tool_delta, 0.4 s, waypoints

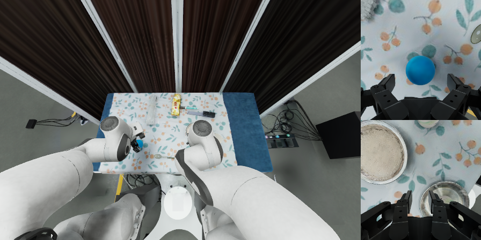R 81 769 153, 0 100 0, 42 0 -91, 28. L -269 796 180, 0 100 0, 51 0 -86, 85. Camera 881, 0 92 38, 100 0 0

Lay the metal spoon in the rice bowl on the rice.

R342481529500501556499 L500500500500500500499
